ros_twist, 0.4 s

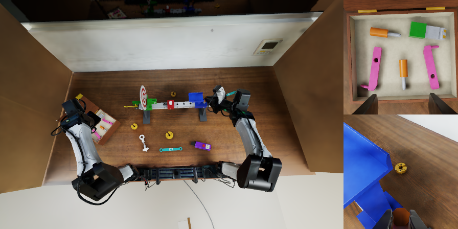R 384 -183 215, 61 66 -43, 71 -70 -8, 13. L 270 452 196, 25 33 -91, 80 -59 0, 40. Camera 40 22 909, 35 0 -94, -3 -100 -1

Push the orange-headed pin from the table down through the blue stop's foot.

right_twist: {linear: {x: -0.006, y: 0.012, z: -0.006}, angular: {x: -0.03, y: -0.26, z: 0.00}}
right_gripper: {position: 0.000}
left_twist: {linear: {x: 0.000, y: 0.000, z: 0.000}, angular: {x: 0.00, y: 0.00, z: 0.00}}
left_gripper: {position: 0.040}
